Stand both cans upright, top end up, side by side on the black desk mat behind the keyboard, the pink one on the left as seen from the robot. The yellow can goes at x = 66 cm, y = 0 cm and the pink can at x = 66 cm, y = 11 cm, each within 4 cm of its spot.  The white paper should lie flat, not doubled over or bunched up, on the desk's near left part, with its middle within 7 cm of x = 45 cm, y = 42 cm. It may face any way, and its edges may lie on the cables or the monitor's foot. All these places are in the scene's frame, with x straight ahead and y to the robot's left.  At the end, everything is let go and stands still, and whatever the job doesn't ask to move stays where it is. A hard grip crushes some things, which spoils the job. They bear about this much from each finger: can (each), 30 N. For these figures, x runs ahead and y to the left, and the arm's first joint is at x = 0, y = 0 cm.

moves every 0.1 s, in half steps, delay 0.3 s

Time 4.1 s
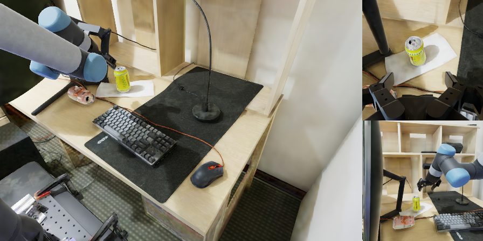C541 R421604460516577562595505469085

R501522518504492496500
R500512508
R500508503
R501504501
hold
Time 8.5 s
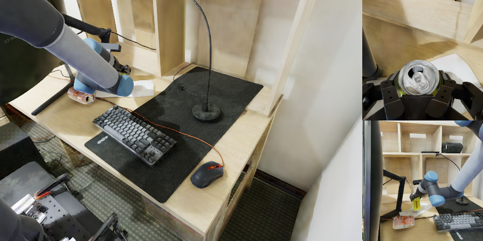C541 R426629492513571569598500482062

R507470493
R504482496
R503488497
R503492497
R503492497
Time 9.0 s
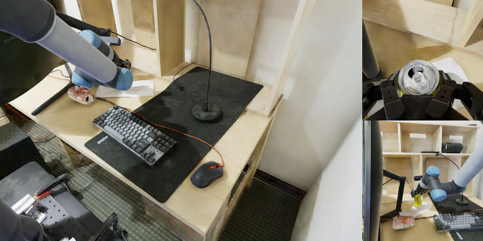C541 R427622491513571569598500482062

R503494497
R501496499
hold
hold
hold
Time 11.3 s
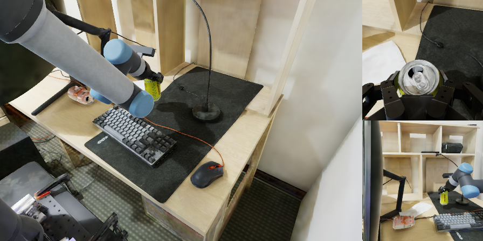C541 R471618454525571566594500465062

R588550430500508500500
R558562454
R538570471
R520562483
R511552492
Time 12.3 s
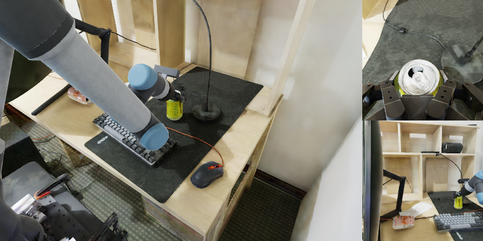C541 R493629436530571564591500457062

R500506500
R500504500
hold
hold
hold
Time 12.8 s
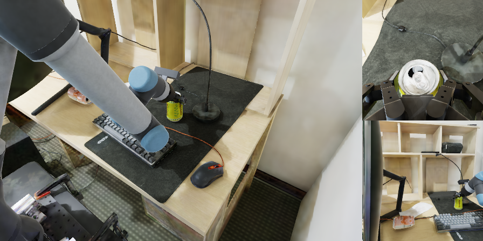C541 R493630436530571564591500457062

R500502500500500500523
R500502500500500500523
R500502500500500500523
R500502500500500500523
R500500500500500500514
hold
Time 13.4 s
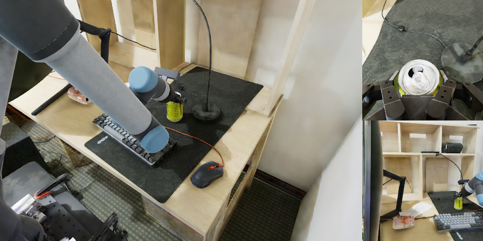C541 R493631436530571564590500457066

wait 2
R493482487
R487466473
R476440450
R468418433
R442410433500490500500
R418408440499478499500
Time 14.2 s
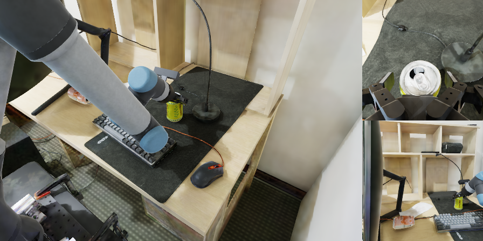C541 R492630435530571564591500457085

R384434474496456499500
R359458505493438499500
R340482531492424497500
R329496548490416496500
R321504558490412496500
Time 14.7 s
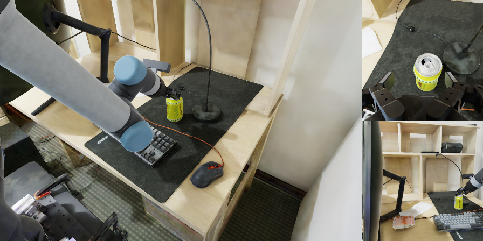C541 R483618427525572565594499466085

R319506561490410496500
R319506564490408496500
R319506564490408496500
R319506564490408496500
R319508564490408496500
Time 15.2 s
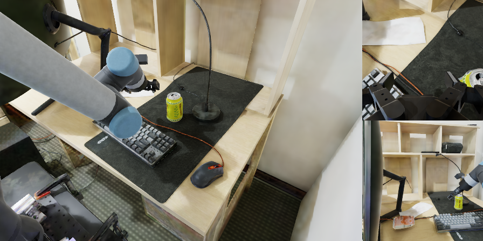C541 R458617434497575566600497508085

R319508564492408497500
R319510564490408499500
R320510562490408499500
R320512562489408497500
R336528558492422497500
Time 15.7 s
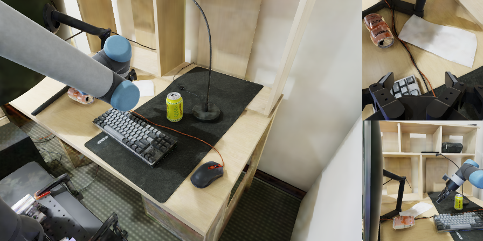C541 R430619443469579553584497554085

R350546556492436497500
R384554544496456499500
R411558535496472499500
R443544522499484499500
R466530514499492499500
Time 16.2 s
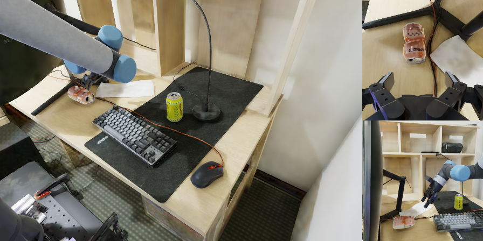C541 R405622452451581532554499584085

R483516508
R491508506
R496504504
hold
hold
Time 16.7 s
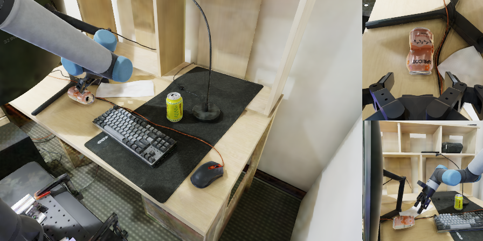C541 R396629456449582526546500589085

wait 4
R489518503501502501500
R477538508
R462560515500504500500
R449578519
R443586522
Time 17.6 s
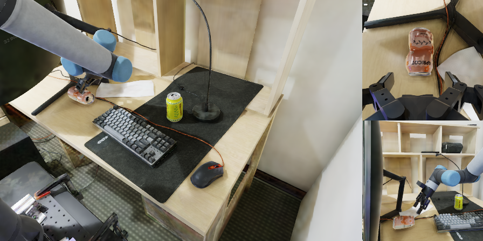C541 R396630456449582526546500589085

R443588522
R450576521
R457566517
R470544513
R482528507
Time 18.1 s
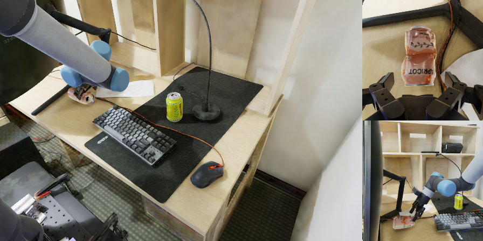C541 R390639459450582527547500588085

R490516504
R496508501
R499504501
hold
hold
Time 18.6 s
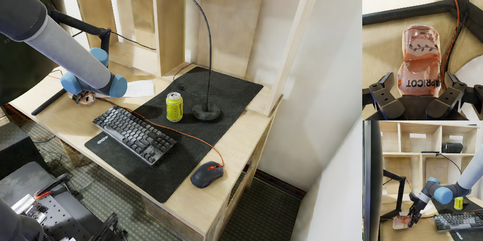C541 R385647462450582527547500588085

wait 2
R500500500500500500477
R500500500500500500477
R500500500500500500477
hold
R500502500500500500486
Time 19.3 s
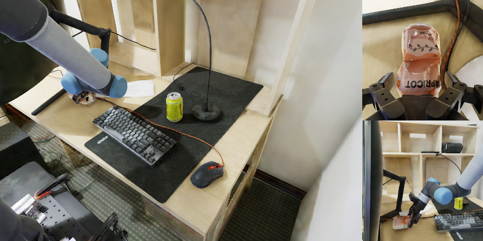C541 R384647462450582527547500588085

hold
R499484499
R497468500
R497442500
R496420501
R497418503
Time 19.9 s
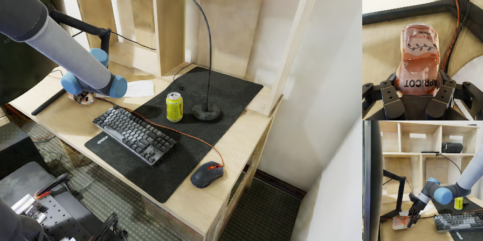C541 R384647462450582527547500588062

R497422503
R497444503
R499462501
R499476501
R500486500
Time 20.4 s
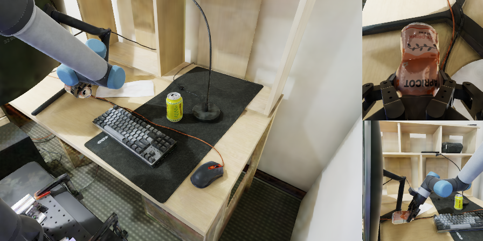C541 R384638462450582527547500588062

R500490500
R500492500
R500496500
hold
hold
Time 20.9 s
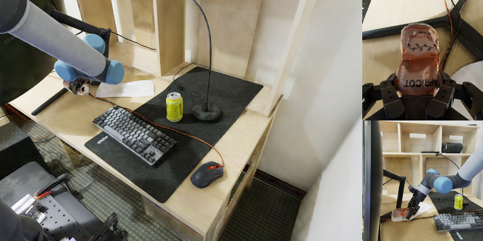C541 R384634462450582527547500588062

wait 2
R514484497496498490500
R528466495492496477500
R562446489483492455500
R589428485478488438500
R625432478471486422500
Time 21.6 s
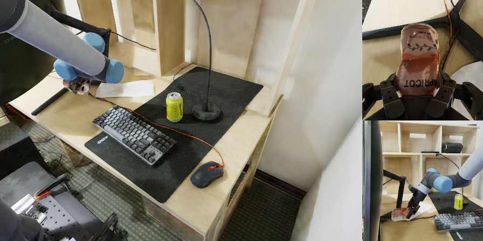C541 R384633462451583526547500588062

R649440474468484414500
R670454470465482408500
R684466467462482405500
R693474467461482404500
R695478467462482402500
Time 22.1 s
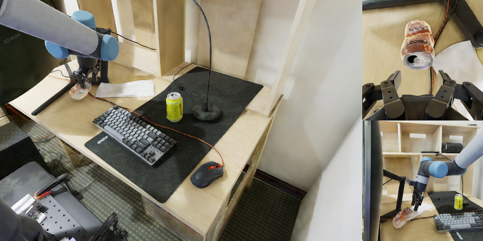C541 R396626460475596515543497590062

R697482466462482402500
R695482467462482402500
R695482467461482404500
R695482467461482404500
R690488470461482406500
